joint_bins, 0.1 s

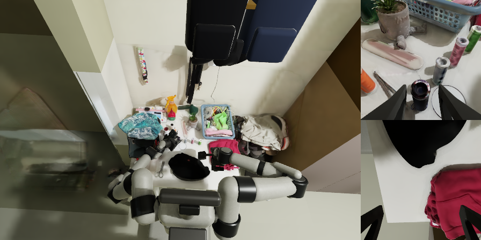R joints -55 72 -75 -142 -6 58 -58, 301 -181 148, -1 0 -100, 100 -2 -1, 89. L joints -3 37 -28 -106 19 15 -22, 502 36 52, 56 -71 -43, -79 -62 0, 37. Camera -140 40 1215, 57 -1 -82, 2 -100 3

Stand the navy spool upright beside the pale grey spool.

128 128 128 128 128 128 128 253 124 131 129 115 140 147 135 109
